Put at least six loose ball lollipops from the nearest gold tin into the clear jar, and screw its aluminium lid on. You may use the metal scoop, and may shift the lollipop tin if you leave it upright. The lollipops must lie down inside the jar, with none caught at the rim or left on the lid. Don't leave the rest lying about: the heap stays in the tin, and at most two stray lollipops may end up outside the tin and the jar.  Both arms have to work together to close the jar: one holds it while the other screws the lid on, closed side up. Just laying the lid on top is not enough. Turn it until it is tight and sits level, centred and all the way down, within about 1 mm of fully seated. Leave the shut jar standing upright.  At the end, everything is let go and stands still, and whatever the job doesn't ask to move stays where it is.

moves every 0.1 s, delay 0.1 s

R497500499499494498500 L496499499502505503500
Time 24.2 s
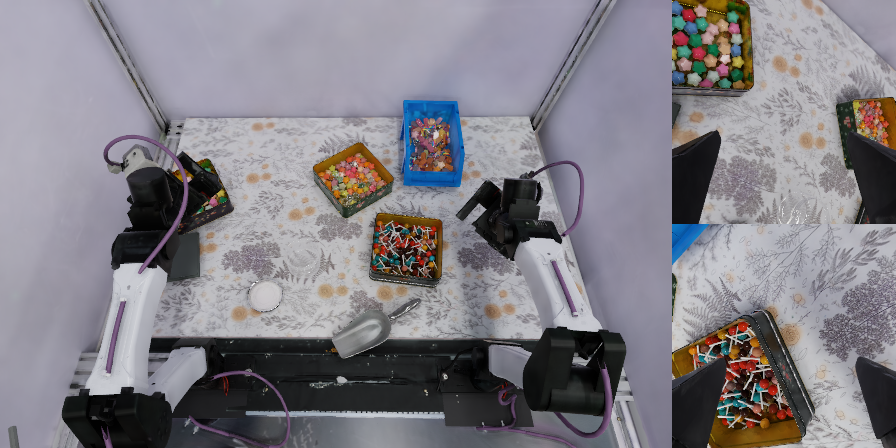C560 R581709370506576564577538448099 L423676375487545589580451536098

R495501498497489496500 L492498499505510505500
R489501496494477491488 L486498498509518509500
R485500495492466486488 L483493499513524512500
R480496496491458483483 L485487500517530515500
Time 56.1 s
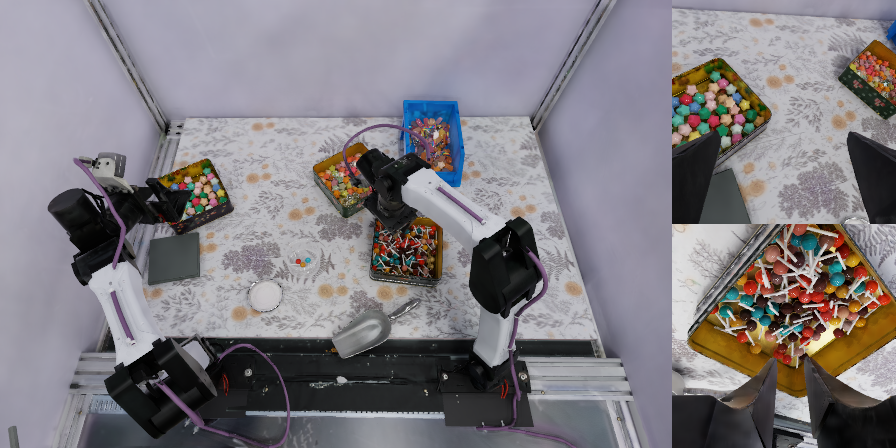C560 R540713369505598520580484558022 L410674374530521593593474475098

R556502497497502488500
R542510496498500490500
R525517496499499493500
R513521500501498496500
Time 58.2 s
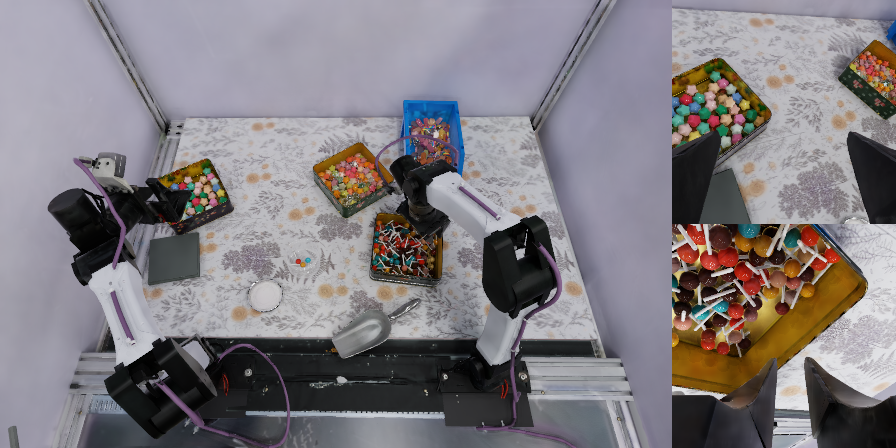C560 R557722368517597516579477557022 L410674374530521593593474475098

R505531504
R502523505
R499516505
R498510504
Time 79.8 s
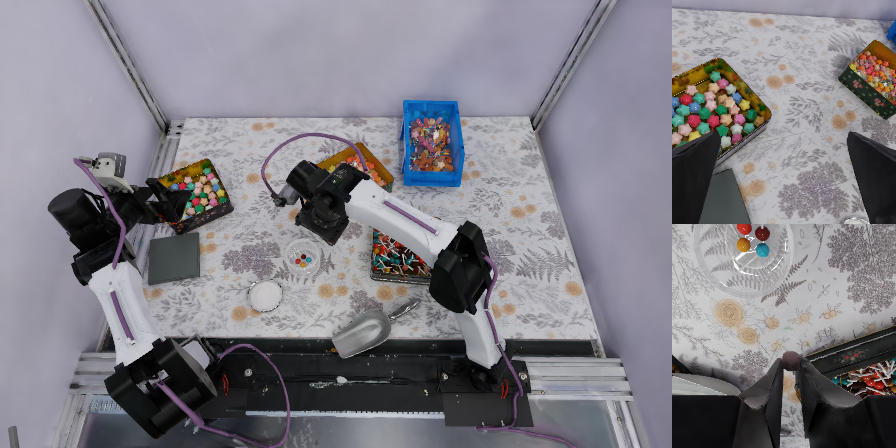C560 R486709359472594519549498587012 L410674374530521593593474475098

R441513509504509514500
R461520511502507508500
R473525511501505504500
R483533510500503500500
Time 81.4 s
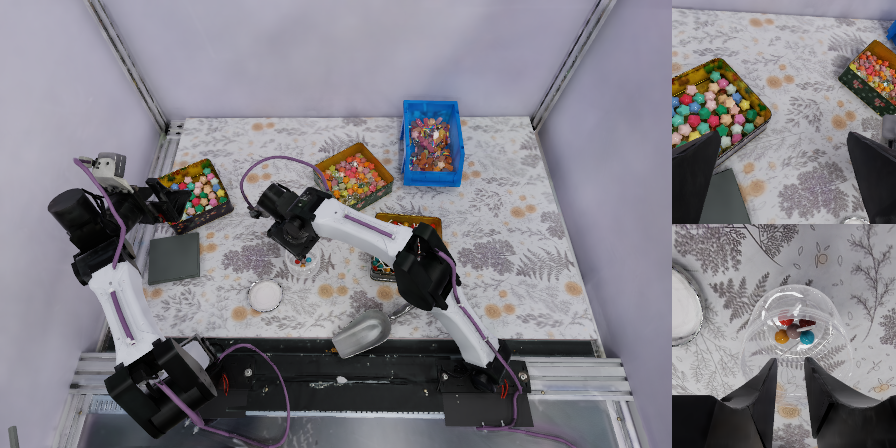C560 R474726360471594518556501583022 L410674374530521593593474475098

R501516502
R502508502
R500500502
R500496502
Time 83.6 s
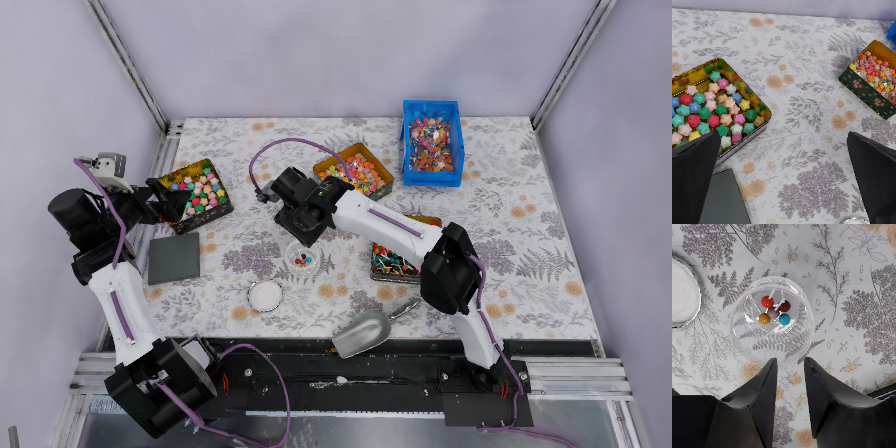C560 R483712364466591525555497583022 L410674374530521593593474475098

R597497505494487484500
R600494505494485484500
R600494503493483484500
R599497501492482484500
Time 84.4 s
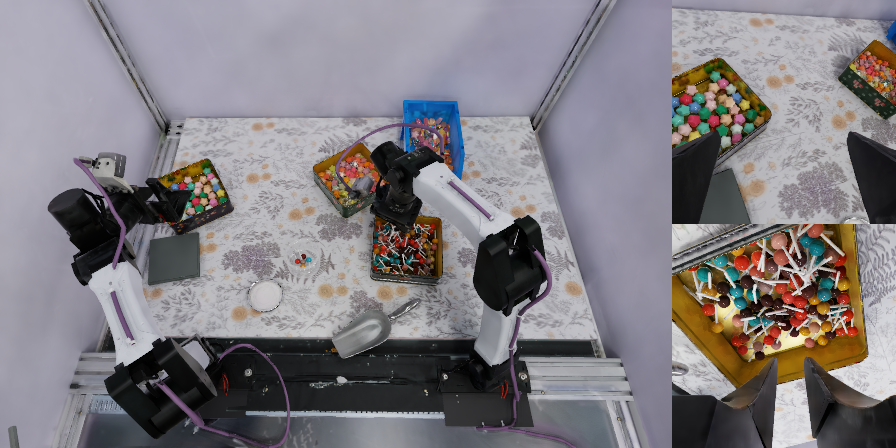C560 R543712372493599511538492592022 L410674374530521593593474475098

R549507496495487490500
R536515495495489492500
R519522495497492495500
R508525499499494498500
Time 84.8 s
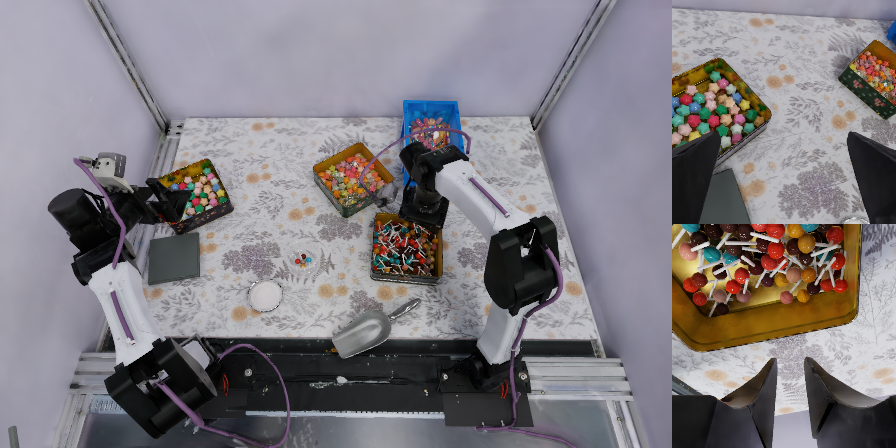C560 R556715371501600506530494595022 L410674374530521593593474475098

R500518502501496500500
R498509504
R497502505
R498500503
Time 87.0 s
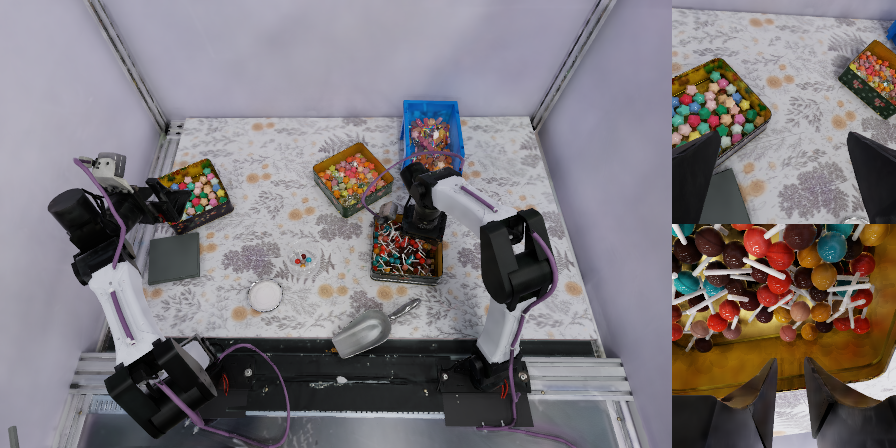C560 R558731371502600506526494597022 L410674374530521593593474475098

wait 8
R500506500498500500500
R500513499496500499500
R501519498495500498500
R501524498493500498500
R501524498494500498500
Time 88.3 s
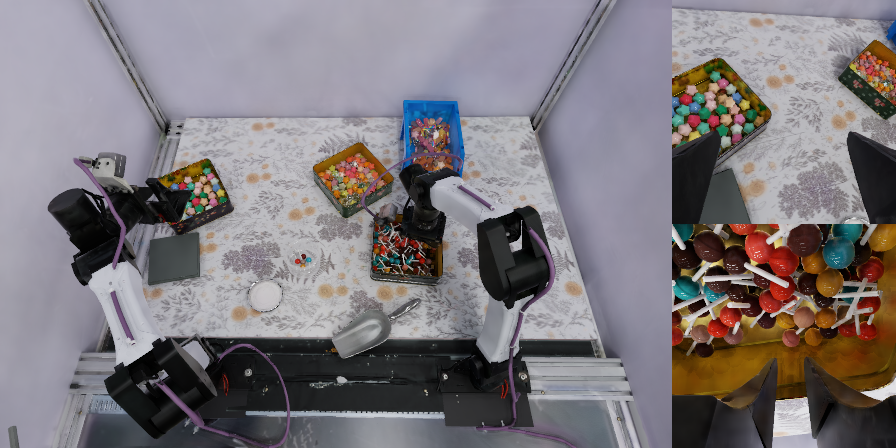C560 R559734370504600502526497596022 L410674374530521593593474475098

R501523499494500498500
R501516500497500498500
R500510500
R500505501
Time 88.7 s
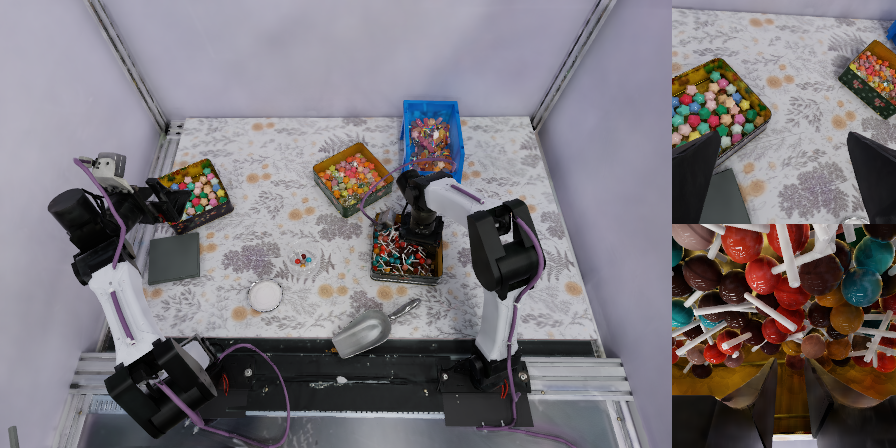C560 R559739369505600498526501596022 L410674374530521593593474475098

R500504501
R500504500499500500494
R500504500499500500494
R500504500499500500489
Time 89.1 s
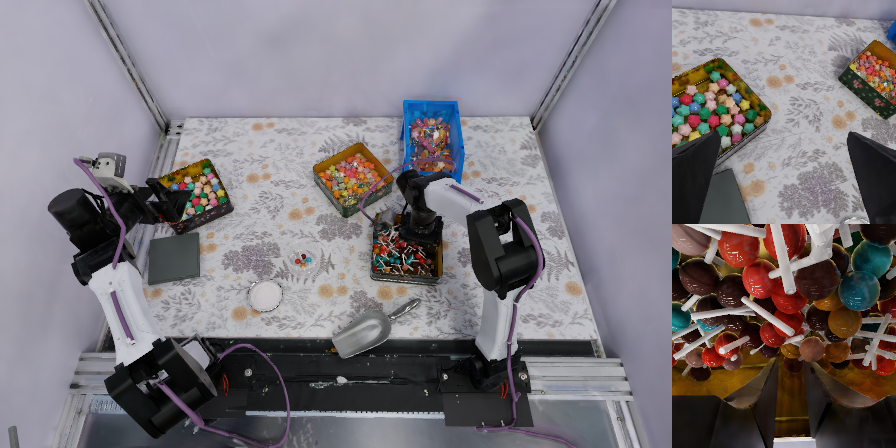C560 R559739370505600498526501596018 L410674374530521593593474475098

R500504500499500500491
R500502500499500500492
R500502500499500500493
R500502500499500500495
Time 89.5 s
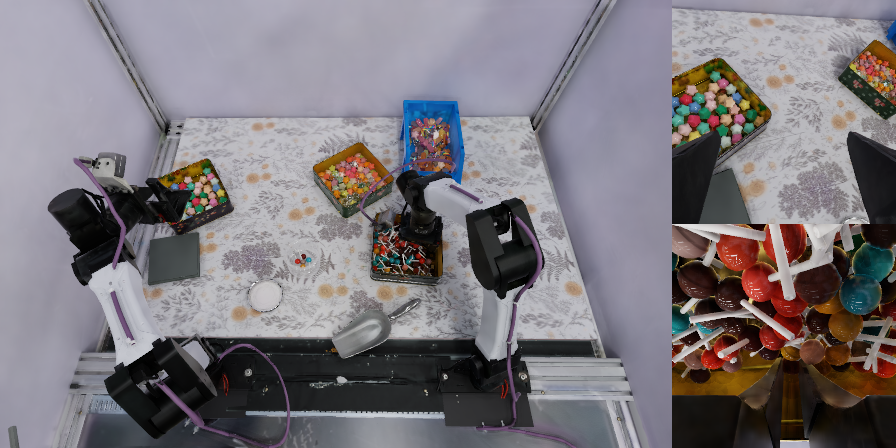C560 R559739370505600497526501596012 L410674374530521593593474475098

R500502500500500500495
R500494501502500500504
R500487502503500501500
R499476503505500502500
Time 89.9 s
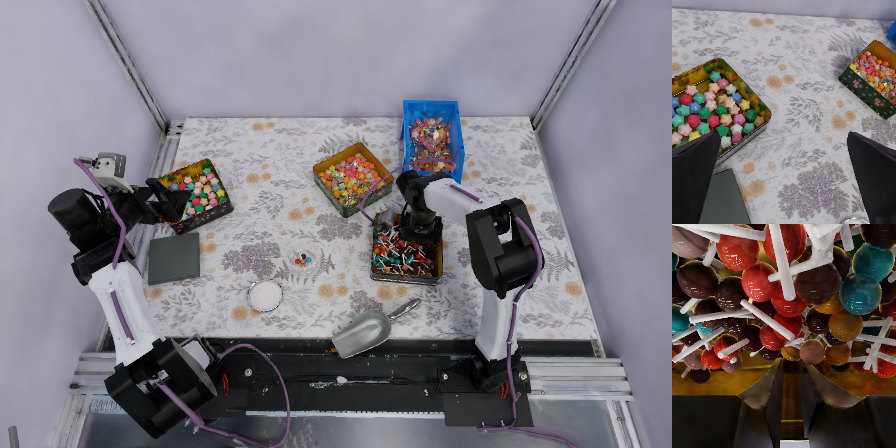C560 R559739370505600497526501596012 L410674374530521593593474475098

R498466504507500503500
R497450505506500502500
R497434505505500502500
R497432503502500501500
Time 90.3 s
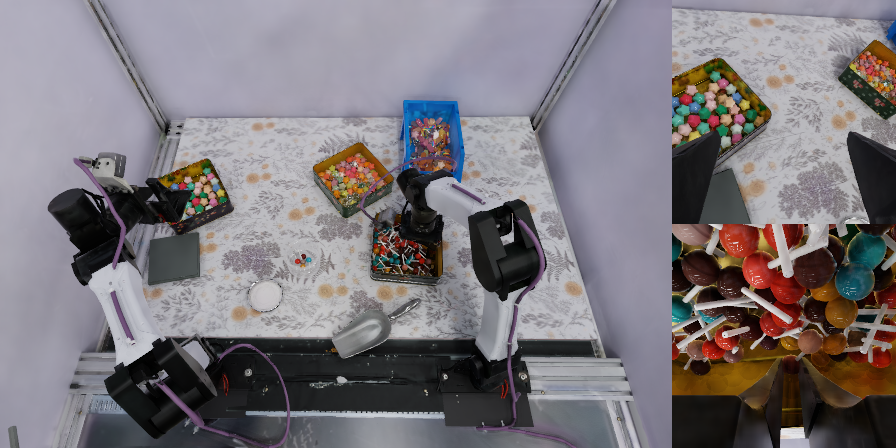C560 R558734371505600498527500596012 L410674374530521593593474475098

R498437498498500499500
R501454493
R502469488497499499500
R503483486497499499500
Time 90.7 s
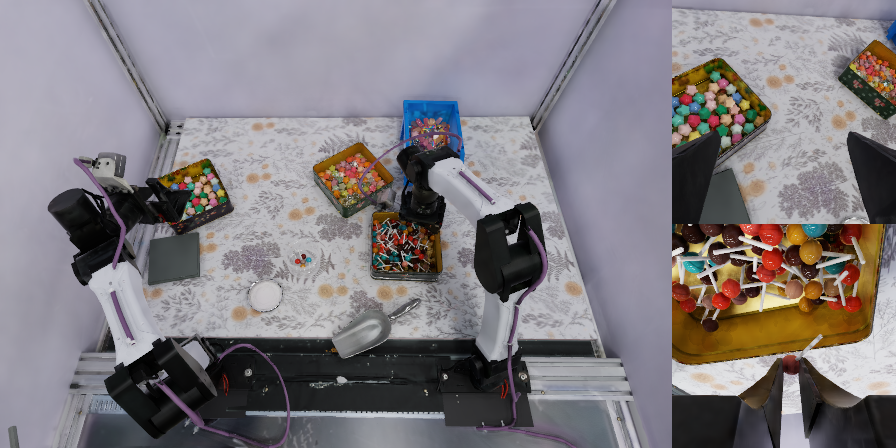C560 R557721373505600499527500596012 L410674374530521593593474475098

R502487489
R501487492
R500488493
R500488495
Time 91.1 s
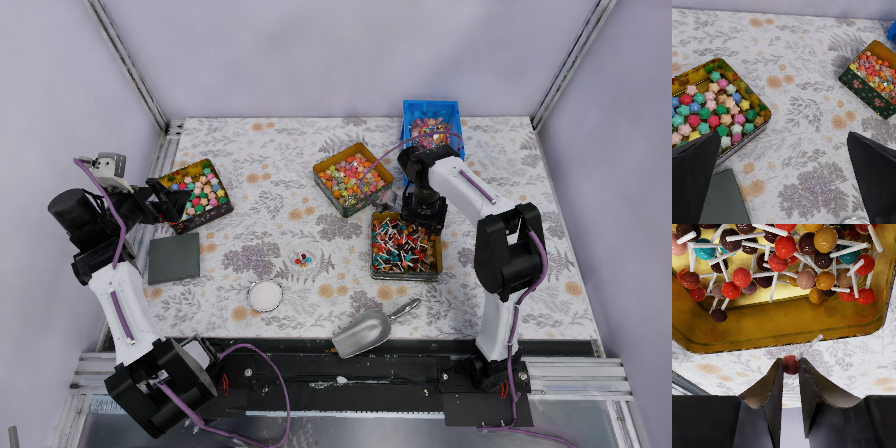C560 R558721371506600496527503596012 L410674374530521593593474475098

R499489497
R499490499
R498494501
R499498501
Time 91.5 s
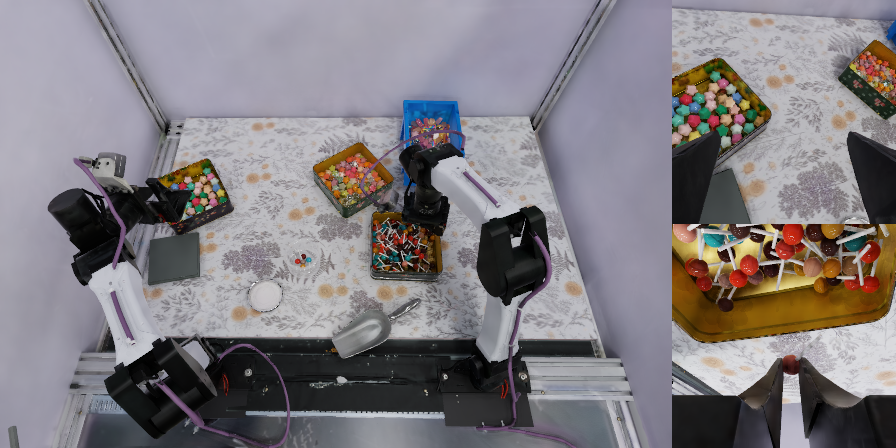C560 R559718370506600497527501596012 L410674374530521593593474475098

R499501502
R499502502
R499502502
R499502502
R499502502
R500502502
R499502502
R499502502
R499502502
R500502501
R500502501
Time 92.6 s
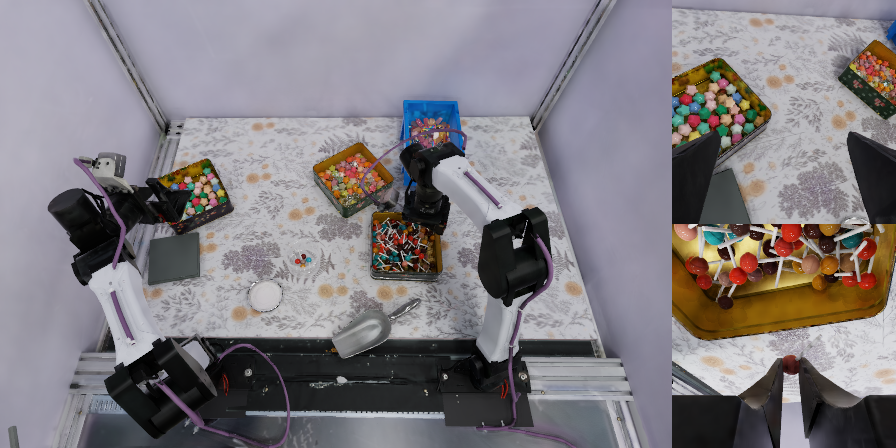C560 R558717370505600498527501596012 L410674374530521593593474475098

R500502501
R487495499
R475486498
R450478494501502503500
R432474487501505505500
R416483480501510510500
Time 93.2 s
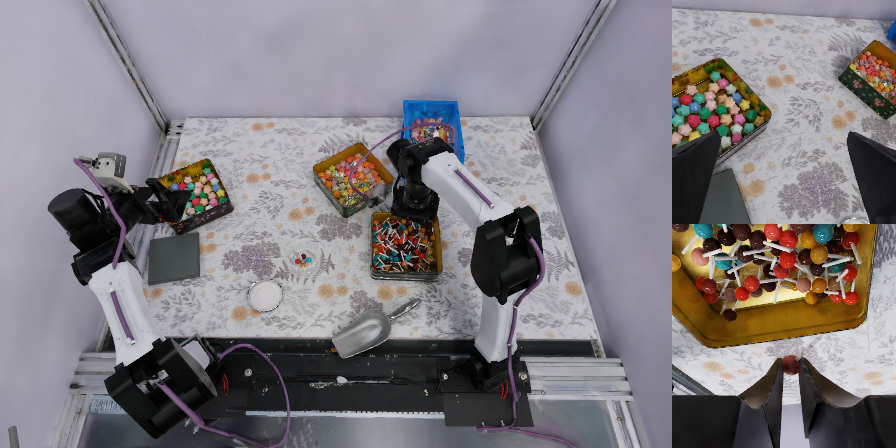C560 R546712373503600503524496597012 L410674374530521593593474475098

R407493477501515515500
R402502476502518519500
R397505480504521522500
R392503487507522525500
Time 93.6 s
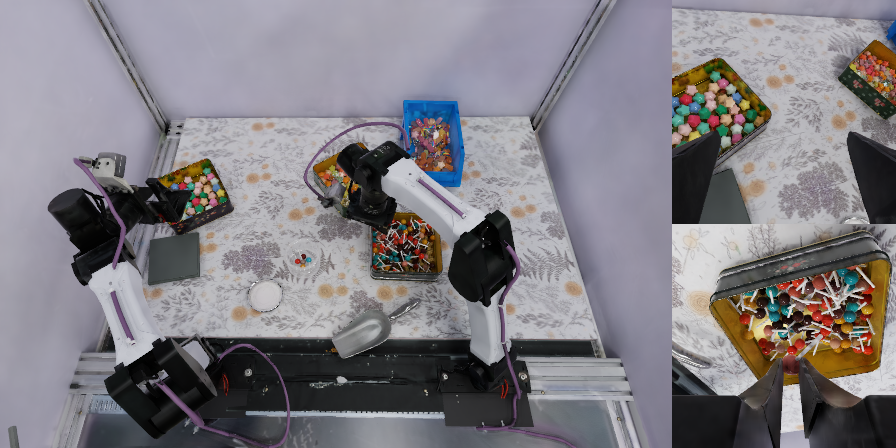C560 R517710365491599506532497595012 L410674374530521593593474475098

R388501492509522527500
R397500496508520526500
R406499499508519524500
R426499503506516519500
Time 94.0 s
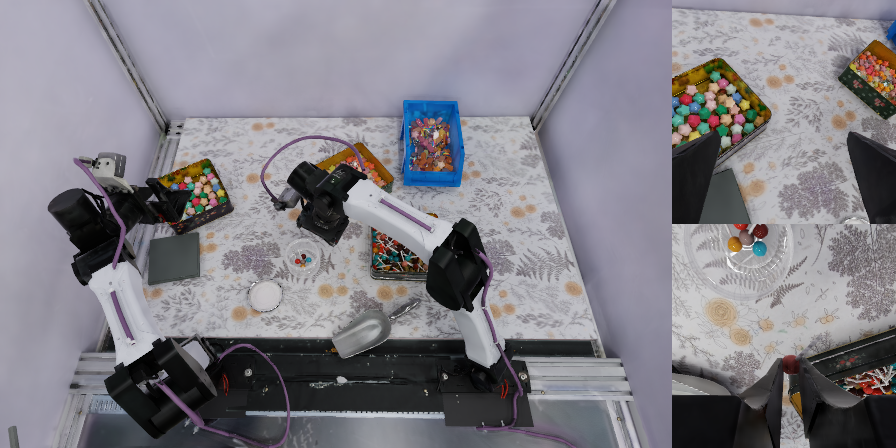C560 R490712361475596515544497590012 L410674374530521593593474475098

R441499505506514516500
R462505508504511510500
R476510509503509506500
R486516509501507502500
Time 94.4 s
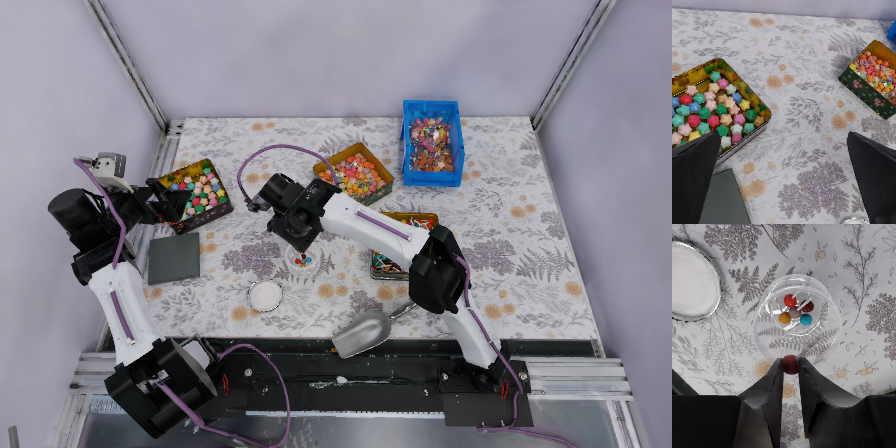C560 R473715359466592520553501585012 L410674374530521593593474475098

R491521509501505500500
R496525508500504498500
R498528507500503497500
R502528506499502497500
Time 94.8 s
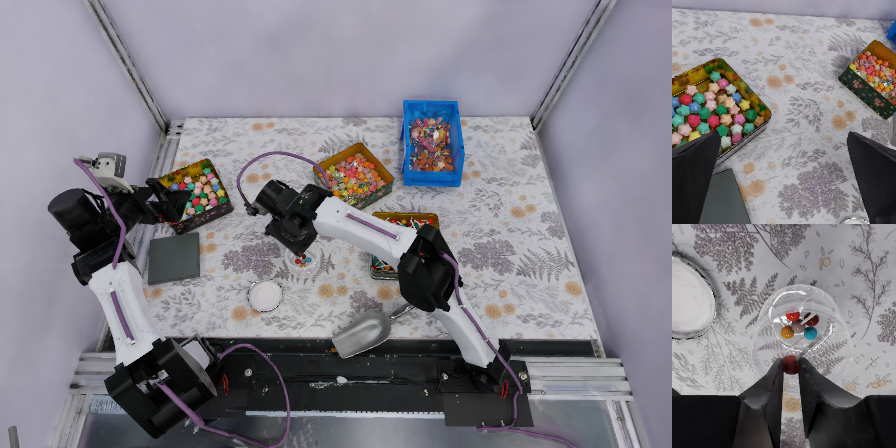C560 R473722359469593518555502584012 L410674374530521593593474475098

R505529505499502496500
R505521504500502498500
R505515504
R504510505501502499514
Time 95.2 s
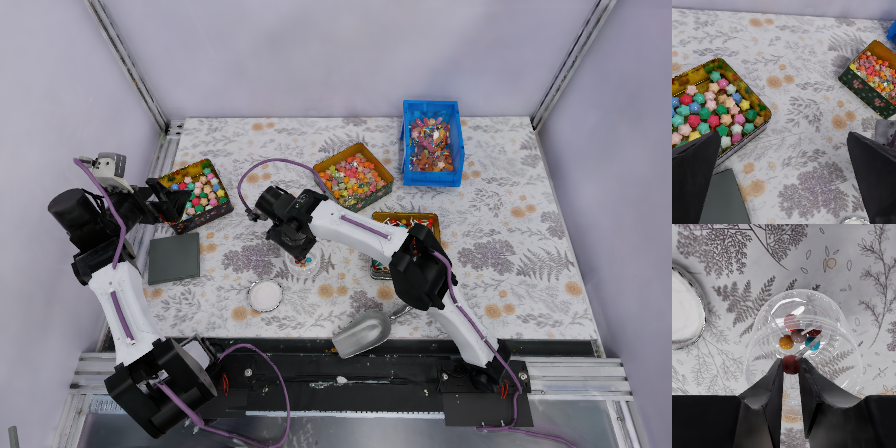C560 R473728359472595516555502583012 L410674374530521593593474475098

R502507506501502500509
R502506506501502500507
R503506506
R503506504
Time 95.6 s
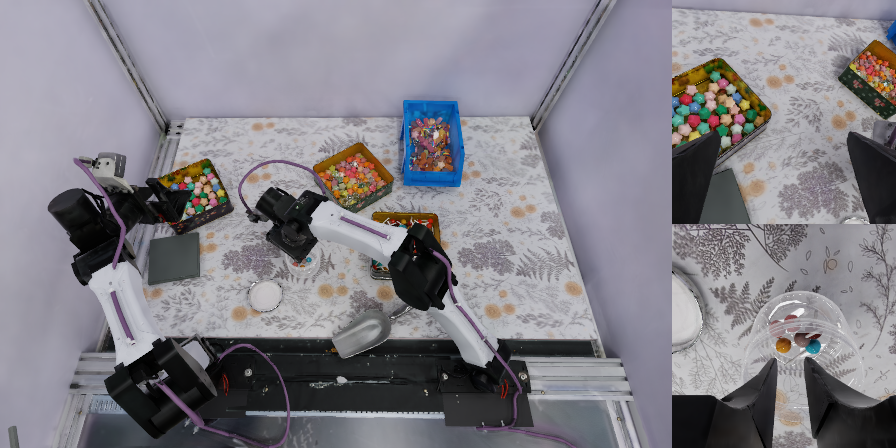C560 R473729360472594517555502583021 L410674374530521593593474475098

R503504503
R501502501
hold
hold
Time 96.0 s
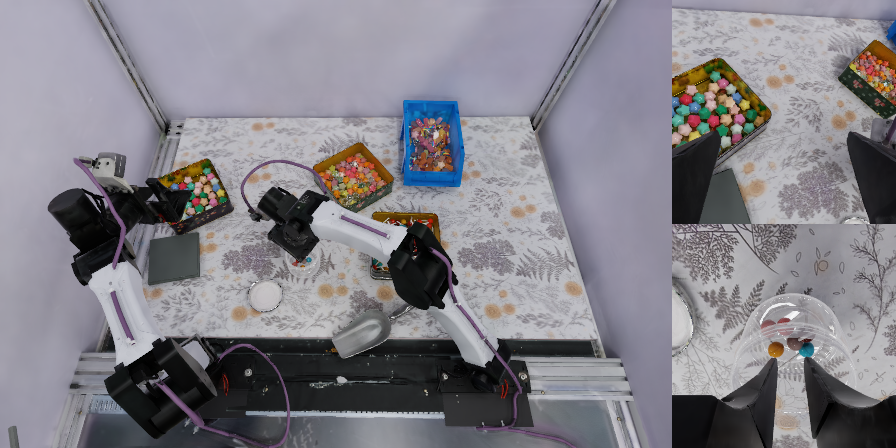C560 R474730361472594518557501582021 L410674374530521593593474475098

hold
R499489499501500502500
R498476500503500504500
R498460501505500508500
R497443501507499511500
R493436497509496513505
R488431495510493514505
R477445484509485512523
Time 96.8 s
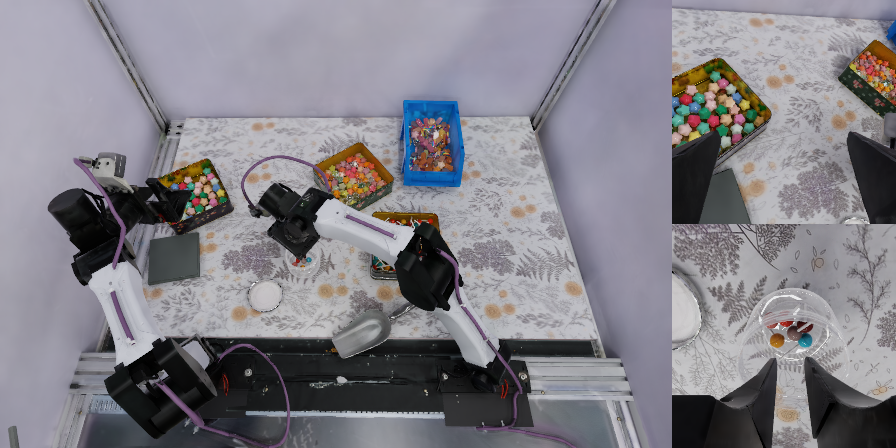C560 R473721361467592522557501582025 L410674374530521593593474475098

R468462473508476509519
R456474461508466508539
R445476452508458509526
R441476453508457510537
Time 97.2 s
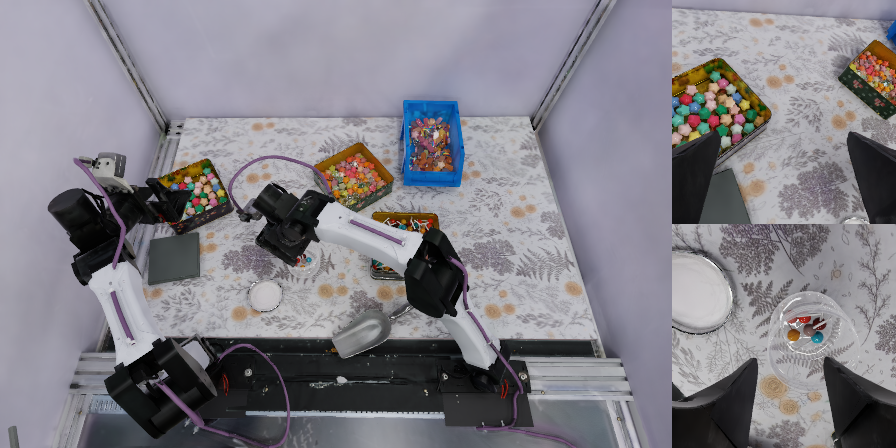C560 R467716353460590519538497593068 L410674374530521593593474475098

R442479457507458510520
R454488466505465507523
R465494471503471505511
R479502480501479501508
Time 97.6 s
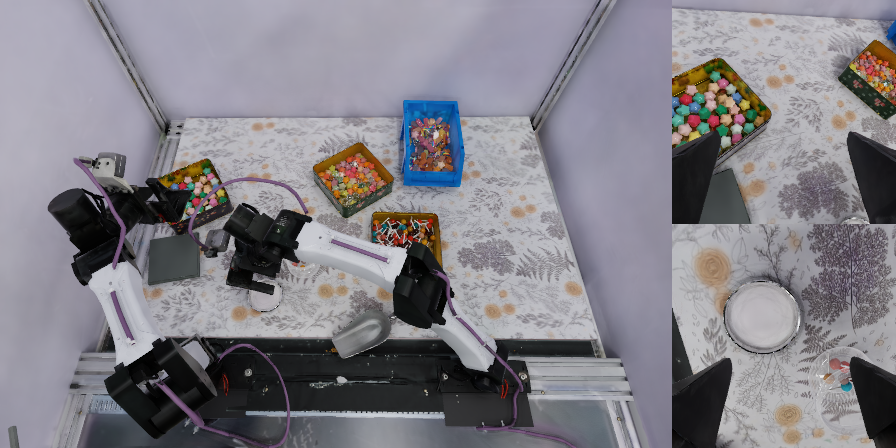C560 R451715342450586509505493600097 L410674374530521593593474475098

R488508486499486499500
R492504489498490499500
R494498489498492501500
R494490489499493502500
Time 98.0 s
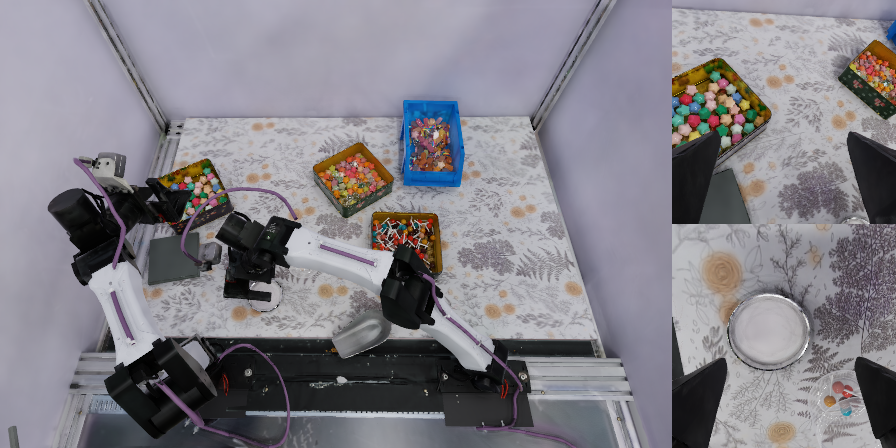C560 R450721341454589505498493600098 L410674374530521593593474475098

R493484489499494504500
R494484490499494504500
R494484490499495504500
R495484492499495504500
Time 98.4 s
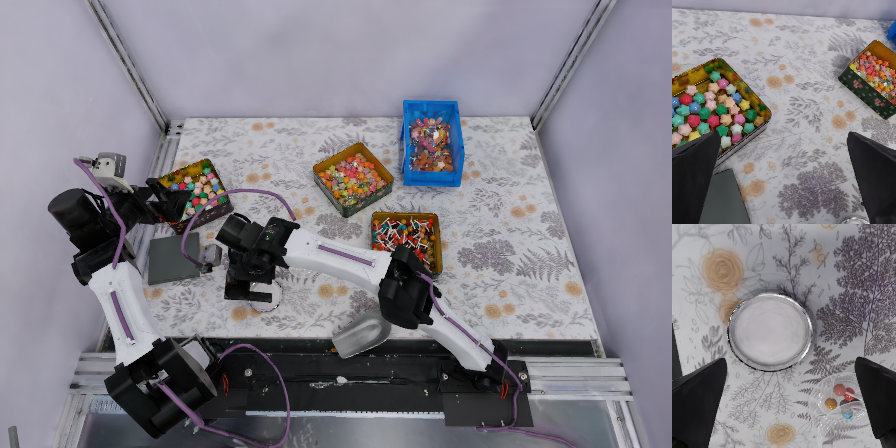C560 R450721341453588504496493600098 L410674374530521593593474475098

R496485494499497503500
R497487496500498503500
R499491497
R500495498
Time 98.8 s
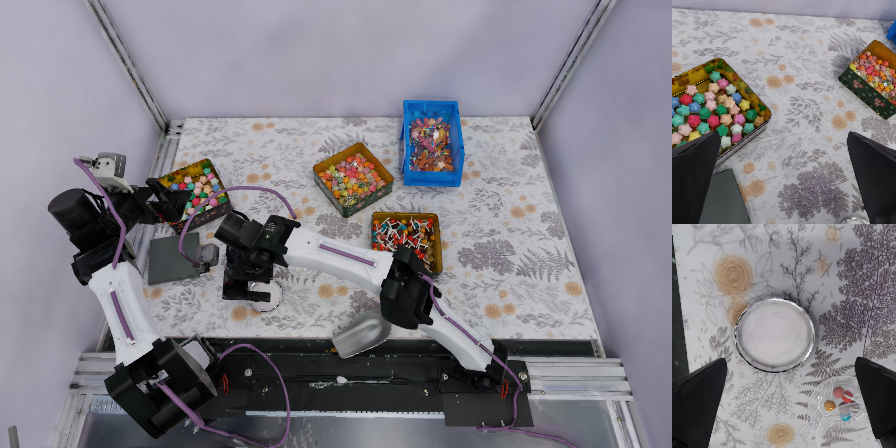C560 R449718340451587502493494600098 L410674374530521593593474475098

R501496499
R501496501
R502496501
R502498501
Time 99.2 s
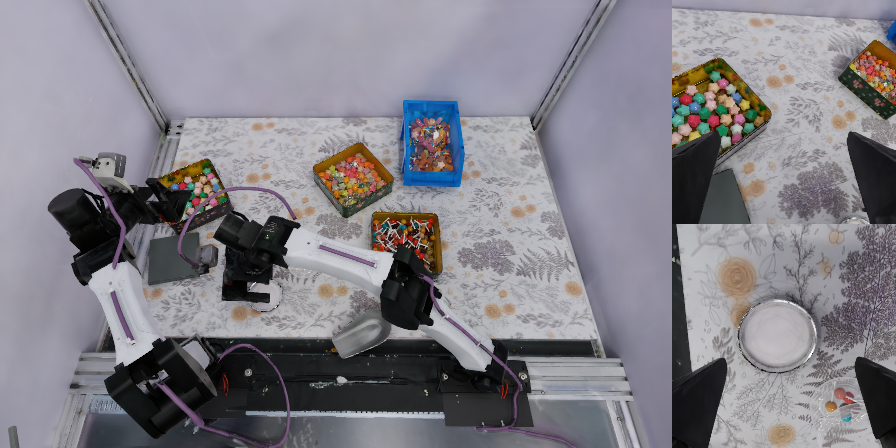C560 R448717339450587502493494600098 L410674374530521593593474475098

hold
R500503501
R499504502
R499504502
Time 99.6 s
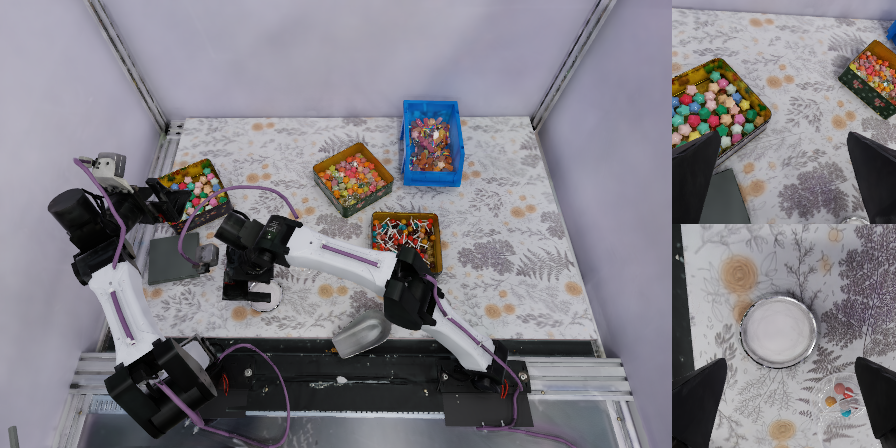C560 R449716339450587502493494600098 L410674374530521593593474475098

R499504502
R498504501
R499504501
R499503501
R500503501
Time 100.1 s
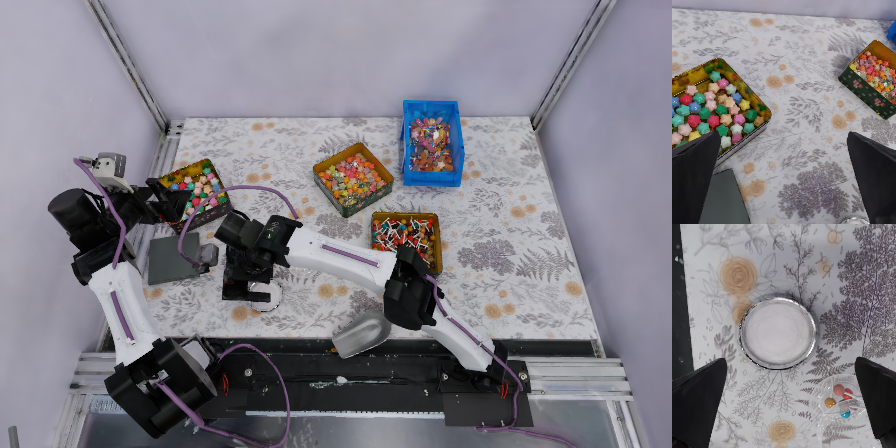C560 R449717339450586502493494600098 L410674374530521593593474475098

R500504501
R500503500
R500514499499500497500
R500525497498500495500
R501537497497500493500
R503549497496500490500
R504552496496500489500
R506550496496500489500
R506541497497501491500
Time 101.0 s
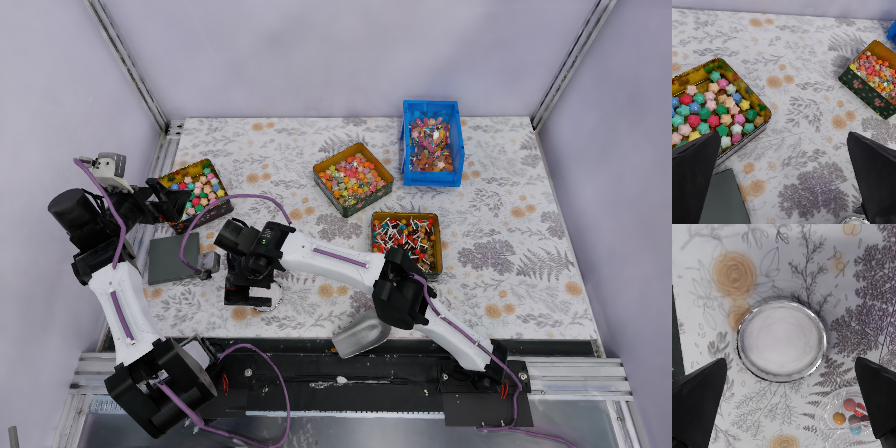C560 R449727339456590499492497600098 L410674374530521593593474475098

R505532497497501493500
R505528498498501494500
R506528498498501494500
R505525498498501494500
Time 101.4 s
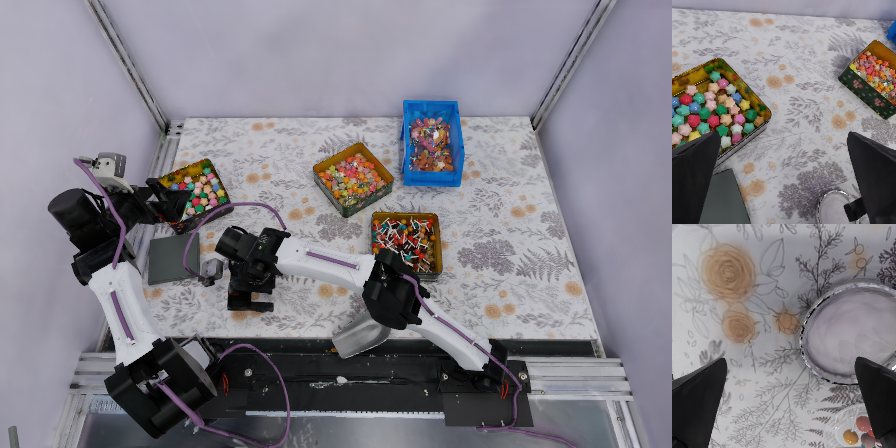C560 R450734338460592498492499600098 L410674374530521593593474475098

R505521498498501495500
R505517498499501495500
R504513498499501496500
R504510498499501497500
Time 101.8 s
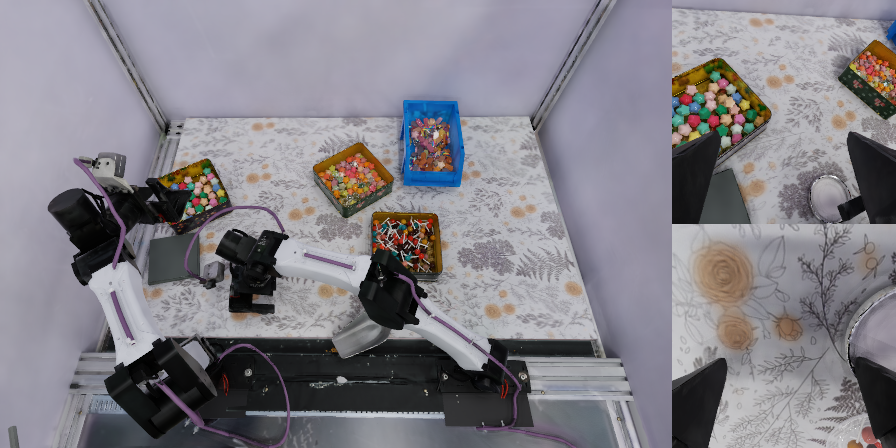C560 R450737338462592497492500600098 L410674374530521593593474475098

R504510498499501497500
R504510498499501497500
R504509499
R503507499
